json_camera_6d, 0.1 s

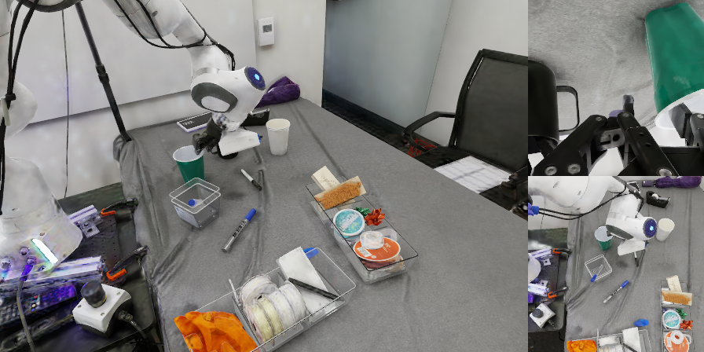R -197 -86 1023, -51 45 73, -71 26 -66, 36. Camera 610, -6 -82 -57
{"arm": {"position": [-0.197, -0.086, 1.023], "rotation": [0.485, 0.853, -0.193, -0.711, 0.256, -0.656], "gripper": 0.036}}

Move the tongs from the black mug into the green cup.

{"arm": {"position": [-0.185, -0.112, 0.991], "rotation": [0.512, 0.837, -0.195, -0.701, 0.275, -0.657], "gripper": 0.036}}
